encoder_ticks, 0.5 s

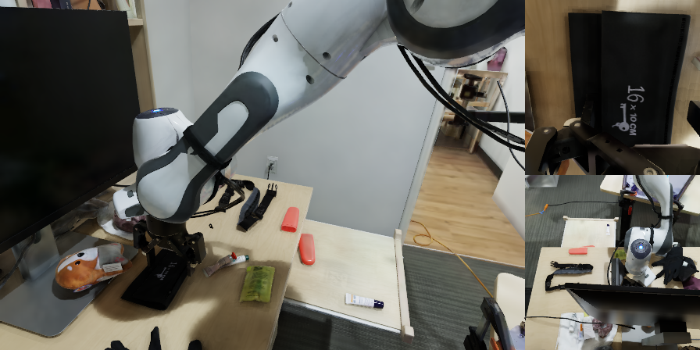R joints -6 55 12 -86 -14 141 -97, 699 53 25, 1 -1 -100, -94 -33 -1, 88. Camera 266 379 526, 49 -74 -46, -82 -57 5
1985,2678,2181,1074,1883,3658,950,88

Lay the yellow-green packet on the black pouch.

1875,2439,2211,735,1889,3747,856,87
